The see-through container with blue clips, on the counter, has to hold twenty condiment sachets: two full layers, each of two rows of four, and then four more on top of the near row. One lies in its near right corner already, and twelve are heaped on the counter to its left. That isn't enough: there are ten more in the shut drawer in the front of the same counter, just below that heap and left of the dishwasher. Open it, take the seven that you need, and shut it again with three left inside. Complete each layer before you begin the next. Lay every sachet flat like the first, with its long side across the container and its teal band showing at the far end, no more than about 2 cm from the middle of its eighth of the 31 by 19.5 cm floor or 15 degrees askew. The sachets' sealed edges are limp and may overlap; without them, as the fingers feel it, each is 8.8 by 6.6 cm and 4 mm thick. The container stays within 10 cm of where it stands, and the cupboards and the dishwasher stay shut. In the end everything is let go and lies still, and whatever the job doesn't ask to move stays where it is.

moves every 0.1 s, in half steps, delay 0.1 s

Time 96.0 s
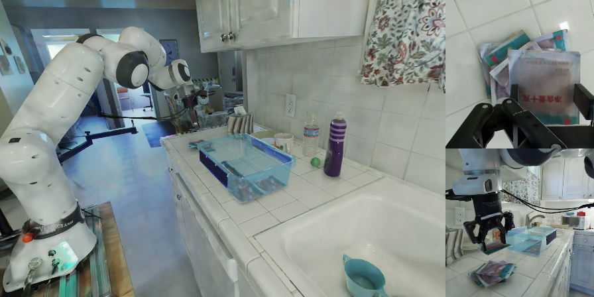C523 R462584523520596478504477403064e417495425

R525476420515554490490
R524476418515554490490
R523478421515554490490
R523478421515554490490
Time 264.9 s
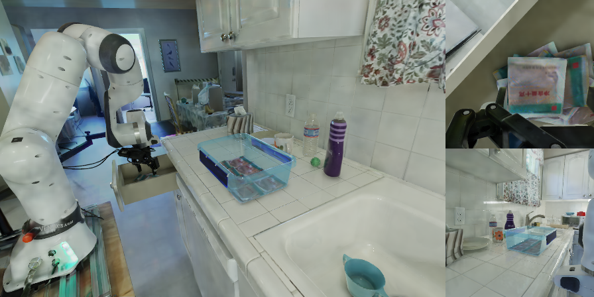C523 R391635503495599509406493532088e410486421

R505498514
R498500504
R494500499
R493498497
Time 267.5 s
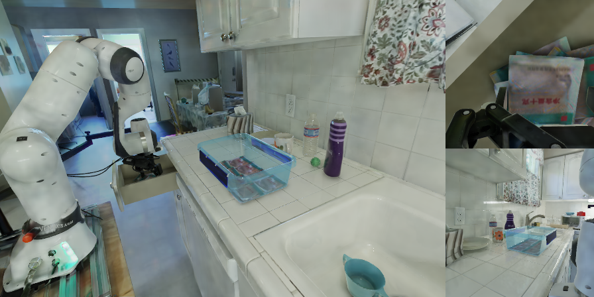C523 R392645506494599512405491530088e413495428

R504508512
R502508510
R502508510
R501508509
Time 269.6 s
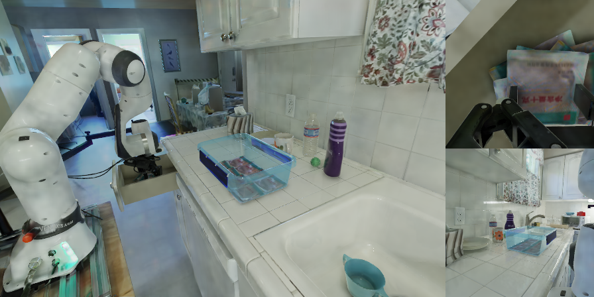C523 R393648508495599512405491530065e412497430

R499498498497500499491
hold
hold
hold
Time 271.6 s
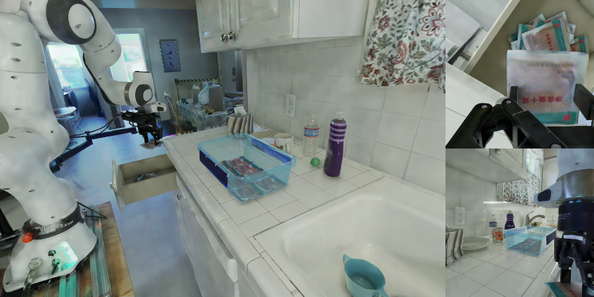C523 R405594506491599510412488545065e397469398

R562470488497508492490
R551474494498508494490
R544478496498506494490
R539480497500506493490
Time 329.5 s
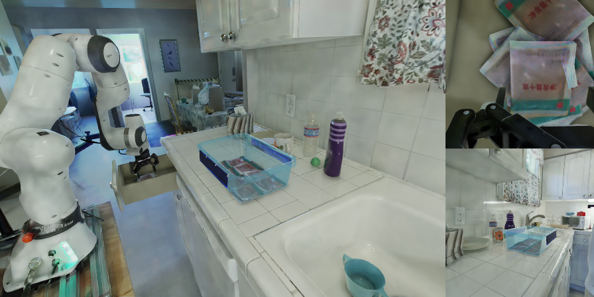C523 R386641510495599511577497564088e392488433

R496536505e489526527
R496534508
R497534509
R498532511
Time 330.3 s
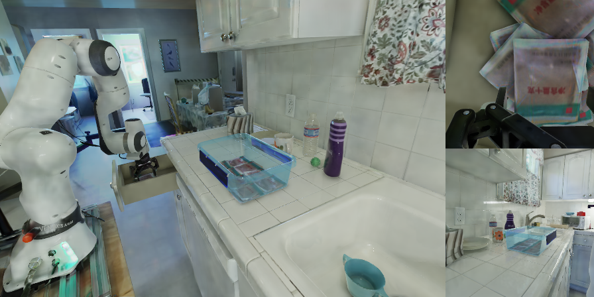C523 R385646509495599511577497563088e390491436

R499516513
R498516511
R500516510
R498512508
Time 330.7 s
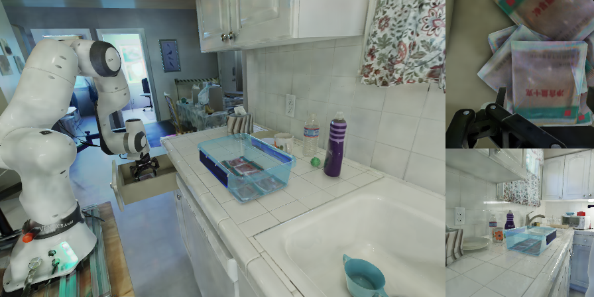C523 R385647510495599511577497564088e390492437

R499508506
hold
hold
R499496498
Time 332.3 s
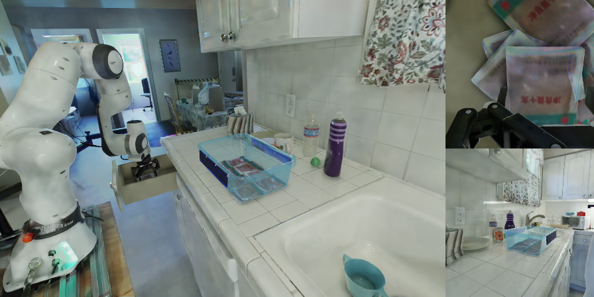C523 R386649512494599513577496564080e391494438

R495498493501500504480
R494498495499500503490
R495500493499500503491
R497500495501500502492
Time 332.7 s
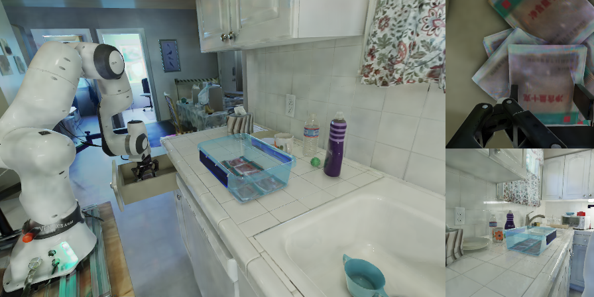C523 R386649512493599513577497564064e392494438

R498500497500500500492
hold
hold
hold
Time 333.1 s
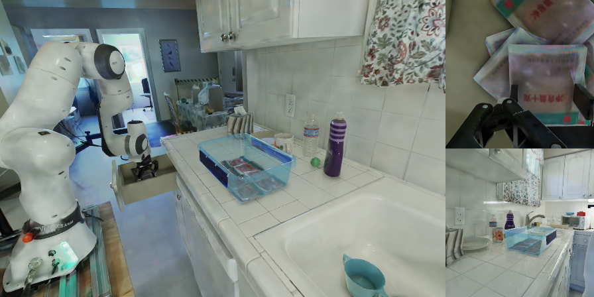C523 R385649511492599514577497564064e393493437

hold
R502484499
R501470497
R503432493
R506400488
R514370481497498499490
R519354475497494499490
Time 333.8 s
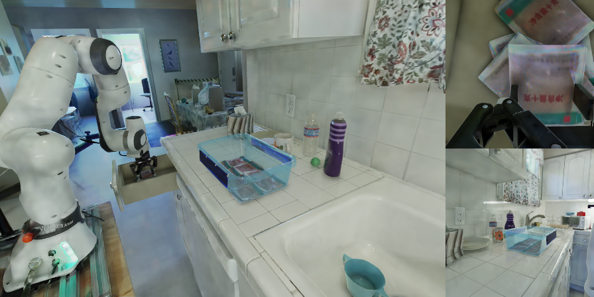C523 R385640512492599515577497564064e392488433

R523348467498486497490
R525348463501476494490
R530352462501472494490
R532354461503468493490
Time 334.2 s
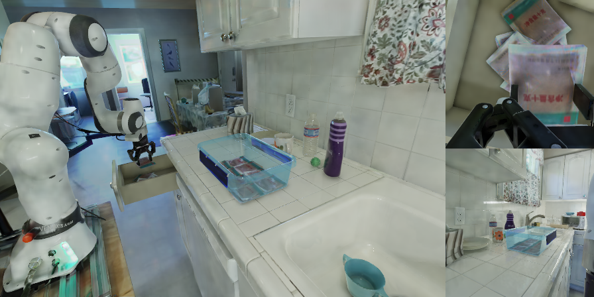C523 R387619510491598515572496570064e390476417

R552364466503468493490
R569370469503466493490
R576402476503472493490
R572430484501478494490
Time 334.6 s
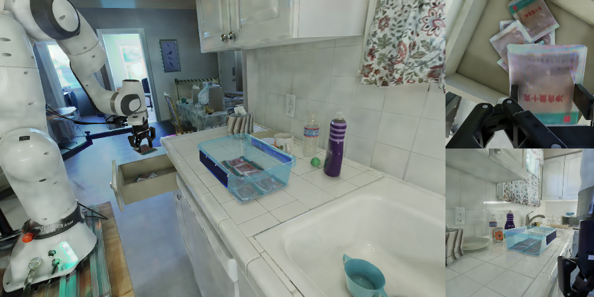C523 R395599506491598516559493580064e384467403

R558456492501482497490
R545472498500486500490
R538476505501488502490
R533478509501492502490
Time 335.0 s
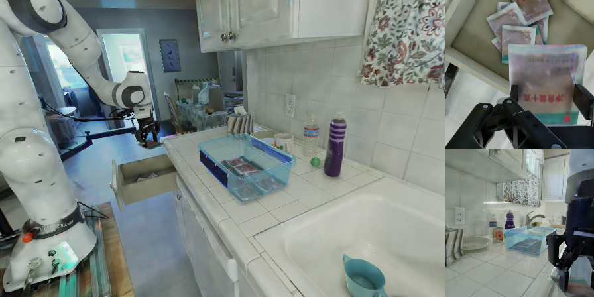C523 R403593503492598516551490586064e380465397

R530478511501494502490
R526478513
R525478512499494503490
R526478513
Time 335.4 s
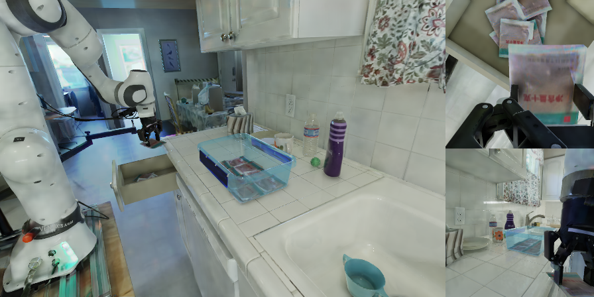C523 R406592502492598516548489587064e380465397

R528478512501496502490
R524480513
R518482512
R511484512
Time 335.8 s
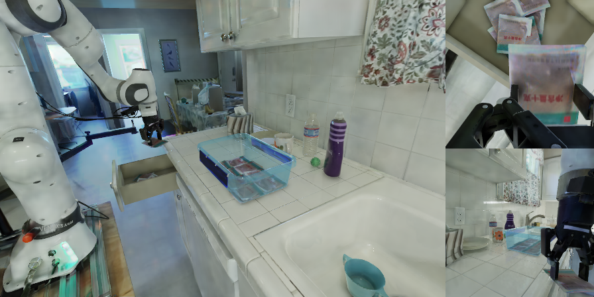C523 R409591502492598516546489588064e381465397

R509484513
R509486513
R509486513
R508488512
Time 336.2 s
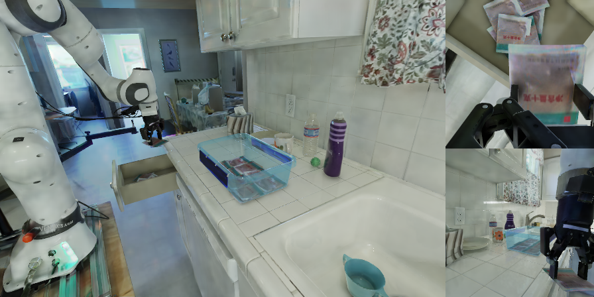C523 R409590503492598516546489588064e381465397

R506492508
R503498505
hold
R498506501
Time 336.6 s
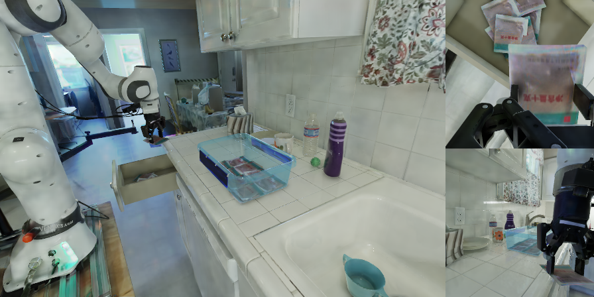C523 R410588504492598517546489588064e381465397

R498506501
R498506501
R498504501
hold
hold
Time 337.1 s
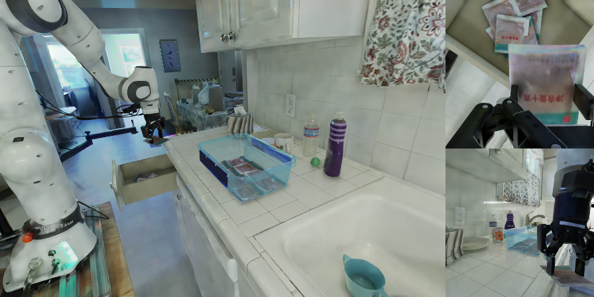C523 R410589504491598516546490588064e381465397

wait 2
R517494503502494499490
R533488502502490499490
R558480499502486499490
R577474495501482497490
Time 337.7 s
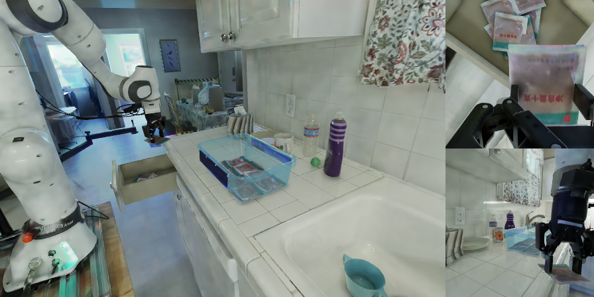C523 R413588504491598517543488589064e382465397

R589468495502480496490
R591468495503478498490
R591468495502476499490
R590468496502476499490
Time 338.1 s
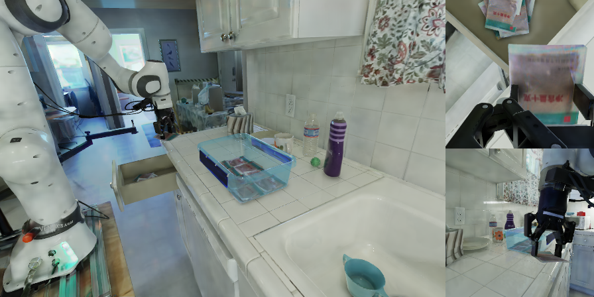C523 R426583503492598518533486593064e384465396

R565476499502482499490
R565478496502482499490
R568480492502480499490
R580476489501478497490
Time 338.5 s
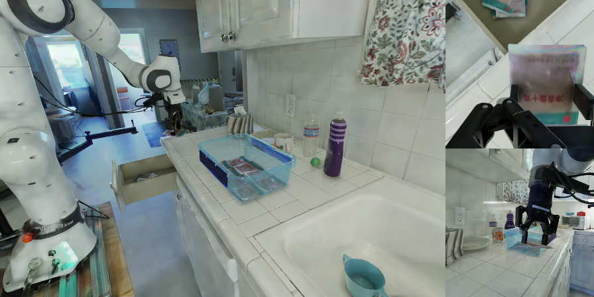C523 R438579503492598519523484596064e388466397

R565480489502482499490
R569482484502482499490
R572484477501480497490
R580482471501478497490
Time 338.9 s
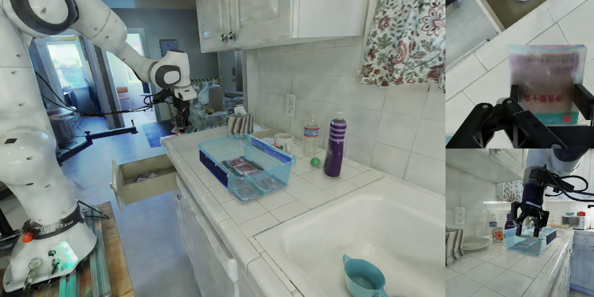C523 R449576500491598519513482597064e391467397

R565486477502484499490
R566488472502484499490
R565490464502480499490
R572490457501478497490
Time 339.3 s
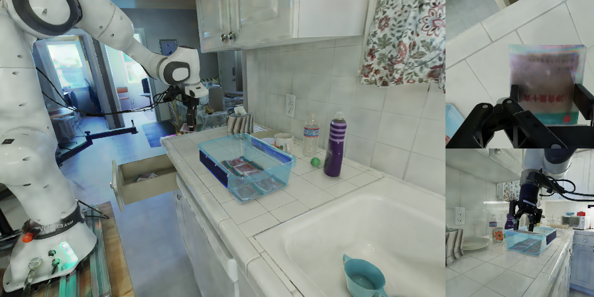C523 R460573496491598520504480598064e394467396

R558492465502484499490
R559494459502484499490
R559496455503480498490
R566496444502478496490
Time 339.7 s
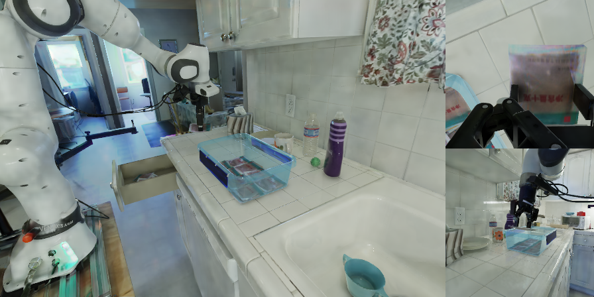C523 R470572490491597521494479598064e396468395

R554498455502484499490
R555498452502484499490
R555498450502480499490
R562498442502478496490
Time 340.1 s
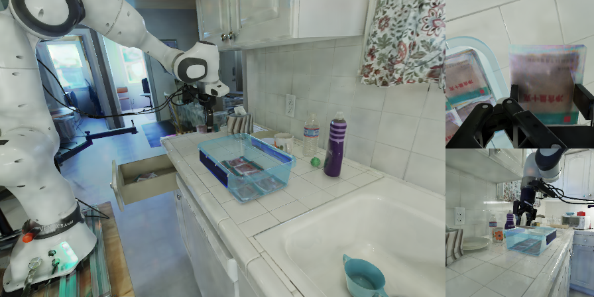C523 R479572482491597521484477596064e399468394

R550500453501484497490
R554500451503484498490
R555500450503480498490
R564498441503478498490
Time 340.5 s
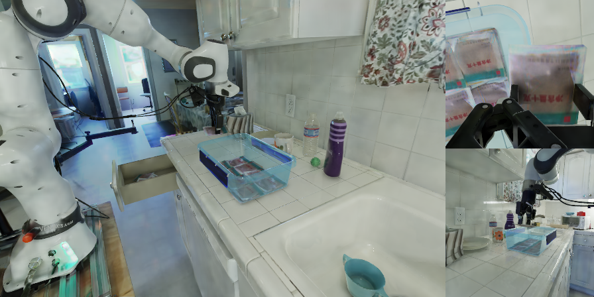C523 R487571474491597522474476594064e401469393

R552498452502484499490
R557506453502484499490
R561514455502480496490
R570520449502478496490
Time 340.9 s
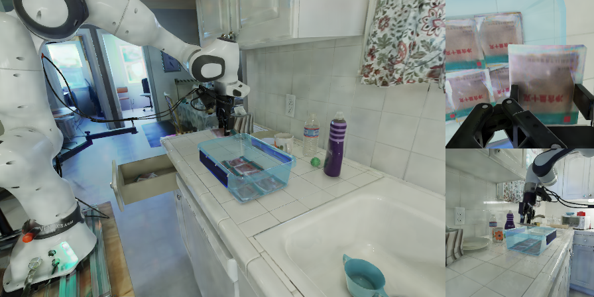C523 R496571466491597523465475590064e405470392

R553518461502484499490
R545538481500490500490
R537560501
R535580512
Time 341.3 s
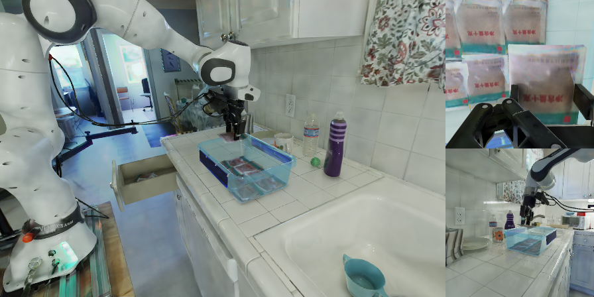C523 R504575461490597523458475587064e410473391

R532566512
R530572518
R525570526
R522570528
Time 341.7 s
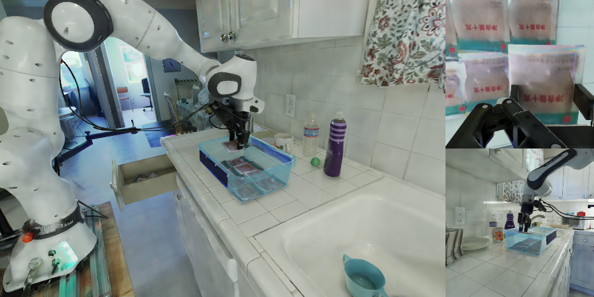C523 R507586462488596524457473586064e417477393

R521566527
R518546519
R516538513497500495490
R516532509497500495490
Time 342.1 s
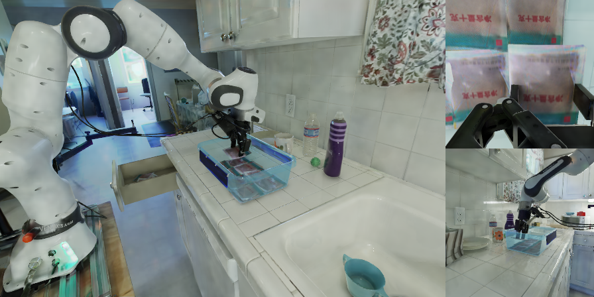C523 R508595466488596524457473586064e422481396

R513530508497500495490
R512528506495500493490
R512526506495500493490
R512524506495500493490
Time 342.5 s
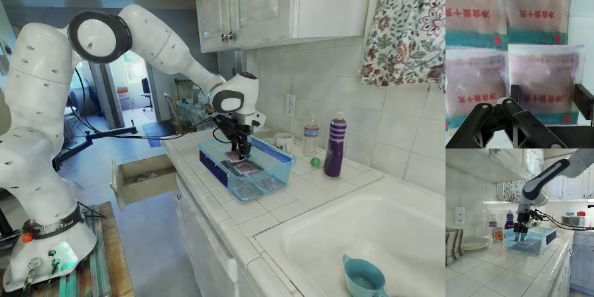C523 R508599467488596525458472586064e424483397

R511524505495500493490
R511524505495500493490
R509520503497500495490
R510514500497500495490
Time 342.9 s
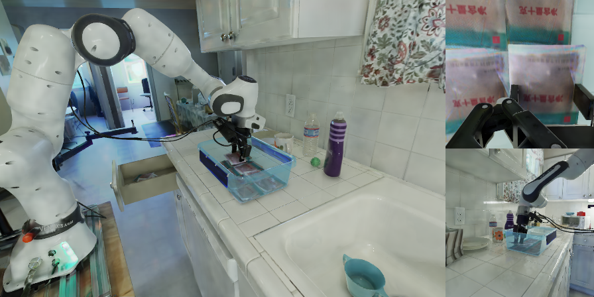C523 R508602468488596525458472586064e425484398

R510508500497500495490
R510504500495500493490
R510502500495500493490
R509504499495500493490
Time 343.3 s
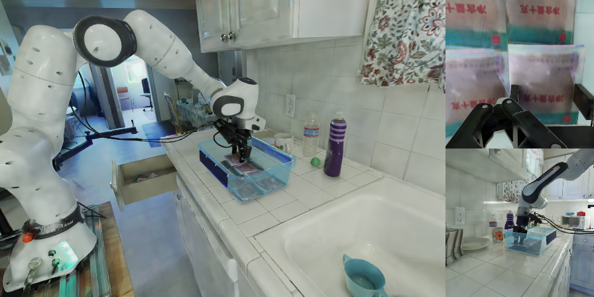C523 R509603468488596525457473586064e425485398

R506504498
R503504498
hold
hold
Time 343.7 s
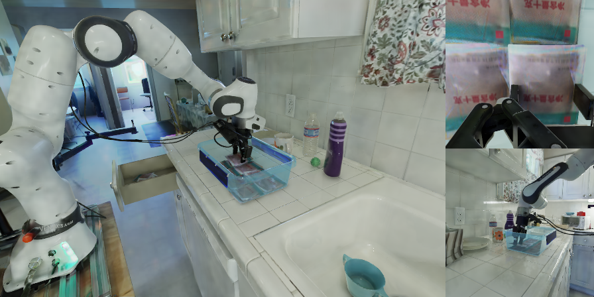C523 R510603468490597523456475586064e425485398

hold
hold
hold
R497500499501500502514
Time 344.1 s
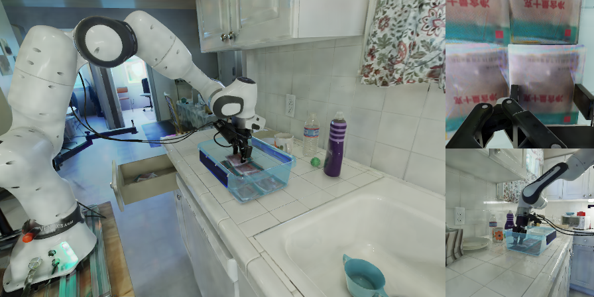C523 R510604468491597523457475587064e425485398

R497500499501498502507
R497500499501498502507
hold
hold
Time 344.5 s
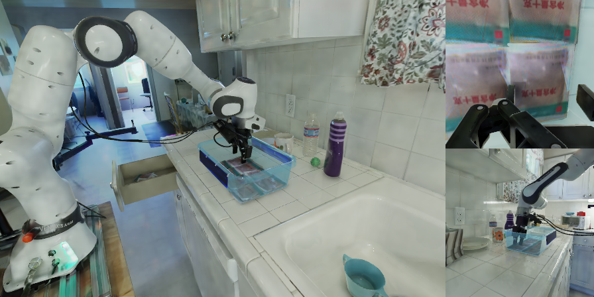C523 R510604468491597523457475587071e425485398

hold
hold
hold
hold
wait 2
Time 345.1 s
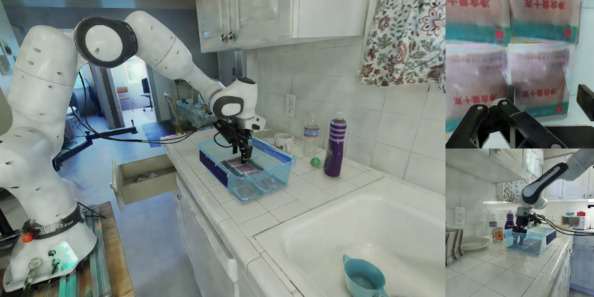C523 R510604468491597523457475587071e425485398

R498482497
R500466493
R496424481
R492386467
